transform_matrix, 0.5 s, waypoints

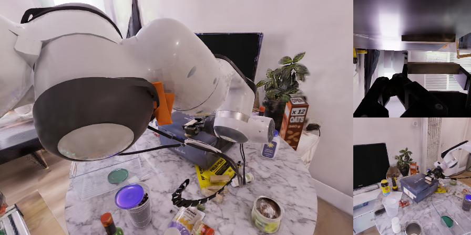R 682 -30 183, 15 94 -30, -99 15 -1, 75. Camera 151 -423 575, 66 58 -47, 63 -77 -7
matrix: -0.031 -0.989 0.146 0.682 -0.298 0.149 0.943 -0.030 -0.954 -0.014 -0.299 0.183; gripper: 0.075

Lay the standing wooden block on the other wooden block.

matrix: -0.023 -0.991 0.133 0.690 -0.283 0.134 0.950 -0.030 -0.959 -0.016 -0.283 0.158; gripper: 0.060
